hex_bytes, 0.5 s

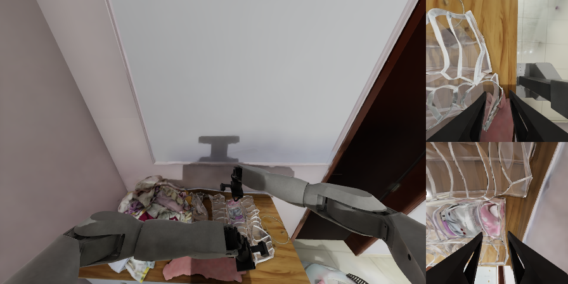R 136 685 540, -6 100 0, -1 0 100, 46. L 153 725 235, 43 90 -1, -1 0 -100, 41. Base. Camera 799, -1 45 89, 100 1 0

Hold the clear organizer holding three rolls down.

81180D81A7DD8158057DD8107DA83A81B802814AD7800800800
